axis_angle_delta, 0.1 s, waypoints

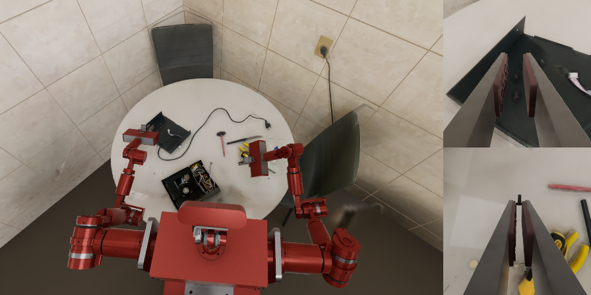R 469 -102 90, 20 54 -82, 94 13 31, 5. L 667 407 68, 85 -7 -52, -7 -100 1, 13. Camera -119 -17 1225, 51 2 -86, 7 -100 3

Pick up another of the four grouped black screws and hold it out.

right rotation: -0.23 -0.28 0.93 0.5; gripper: 0.0
left position: -0.2 0.0 -0.6; rotation: 0.80 0.56 0.20 0.7; gripper: 1.0
